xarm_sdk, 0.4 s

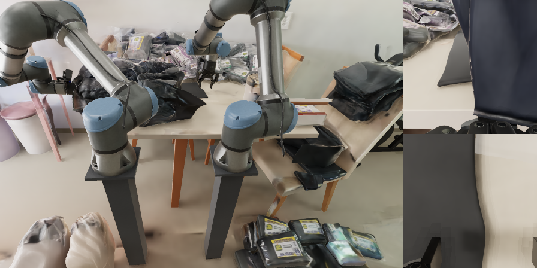R 630 -186 34, -3 10 -99, 22 -97 -11, 72. L 574 419 35, 25 -96 -13, -96 -23 -15, 1. Camera -574 0 574, 79 -12 -60, -10 -99 7
right.set_servo_cartesian([630.3, -186.0, 33.6, -173.8, 0.3, 12.8])
right.set_gripper_position(699)
left.set_servo_cartesian([574.1, 419.2, 35.2, -129.4, -78.5, -126.8])
left.set_gripper_position(6)

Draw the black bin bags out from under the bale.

right.set_servo_cartesian([630.1, -186.6, 29.0, -173.8, 0.4, 13.1])
right.set_gripper_position(430)
left.set_servo_cartesian([574.2, 419.2, 39.2, -129.4, -78.8, -126.9])
left.set_gripper_position(1)
